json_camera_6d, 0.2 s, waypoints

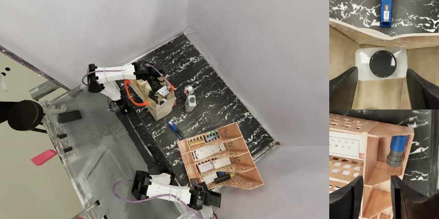R 202 453 826, 31 50 81, -89 45 5, 33. L -18 -57 883, 46 79 41, -76 59 -28, 56. Camera 1044, 0 -25 -97
{"right": {"position": [0.202, 0.453, 0.826], "rotation": [0.339, 0.734, -0.588, -0.890, 0.454, 0.054], "gripper": 0.033}, "left": {"position": [-0.018, -0.057, 0.883], "rotation": [0.461, 0.186, -0.868, -0.759, 0.589, -0.277], "gripper": 0.056}}

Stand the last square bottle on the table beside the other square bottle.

{"right": {"position": [0.194, 0.458, 0.836], "rotation": [0.316, 0.763, -0.564, -0.911, 0.410, 0.046], "gripper": 0.032}, "left": {"position": [-0.006, -0.055, 0.865], "rotation": [0.331, 0.202, -0.922, -0.801, 0.576, -0.161], "gripper": 0.056}}
